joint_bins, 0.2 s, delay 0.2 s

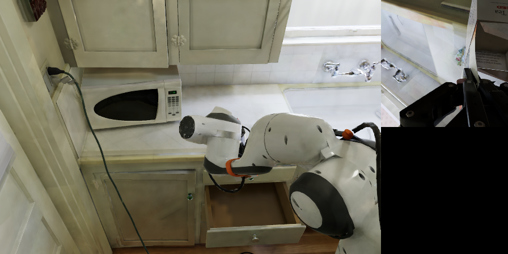R joints 7 8 -11 -119 -59 121 62, 581 -200 239, 8 -76 -64, 54 57 -62, 4. Camera 25 421 1064, 59 -42 -69, -58 -81 0

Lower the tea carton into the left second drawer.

129 128 126 128 129 129 127 0
